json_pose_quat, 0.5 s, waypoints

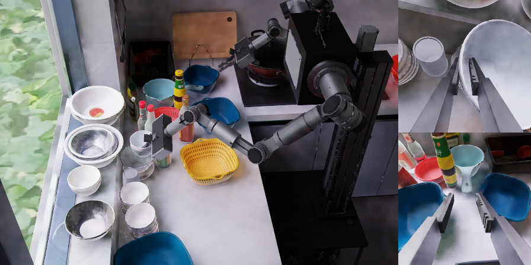R 401 -408 219, 78 -1 -62, -3 -100 -2, 31. L 771 128 195, 63 -21 -75, -1 -96 27, 12. Base. Camera 628 1560 1569, -5 -74 -67, -100 6 0
{"right": {"position": [0.401, -0.408, 0.219], "rotation": [0.001, -0.900, 0.018, -0.436], "gripper": 0.031}, "left": {"position": [0.771, 0.128, 0.195], "rotation": [0.128, 0.933, 0.042, 0.333], "gripper": 0.012}, "base": [0.000, 0.000, 0.000]}

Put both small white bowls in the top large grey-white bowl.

{"right": {"gripper": 0.030}, "left": {"position": [0.789, 0.111, 0.197], "rotation": [0.113, 0.926, 0.038, 0.358], "gripper": 0.000}}
